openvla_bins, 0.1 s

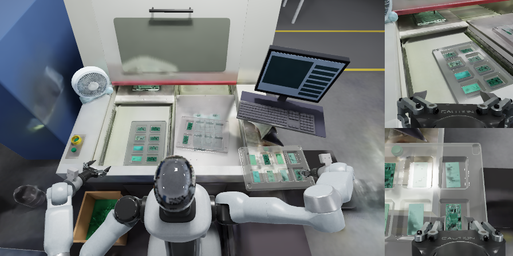R 629 258 1159, -2 21 98, 100 -4 3, 36. L -516 205 1173, 27 -30 91, 93 31 -17, 101. Camera 1239, 1 -56 -83

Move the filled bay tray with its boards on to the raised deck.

121 127 127 133 127 128 90 128 128 128 128 128 128 255
